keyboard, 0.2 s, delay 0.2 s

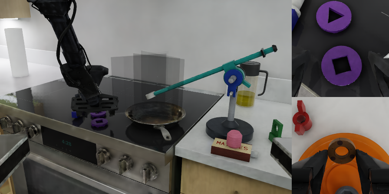R 573 304 539, 53 70 47, 66 1 -75, 36. L -169 358 843, -4 63 78, 100 0 5, 77. Camera 397, 0 33 94, 100 0 0

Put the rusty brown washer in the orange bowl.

R> x12
